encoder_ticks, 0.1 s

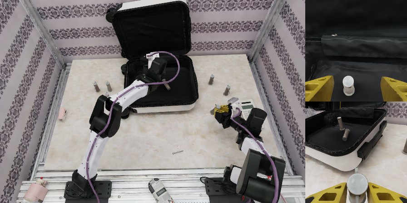R joints -24 67 17 26 -55 -14, 306 -287 137, 80 54 -26, 53 -84 -13, 20. L joints -33 135 113 -10 -31 -22, 568 0 150, 89 0 -46, 3 -100 4, 50. Camera -174 -15 977, 54 3 -84, -2 -100 -4
1775,2811,2237,2339,1424,1894,20,1674,3586,3334,1929,1694,1796,50

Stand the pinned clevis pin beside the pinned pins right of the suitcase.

1815,2898,2286,2507,1552,1950,0,1676,3637,3412,1848,1624,1763,51
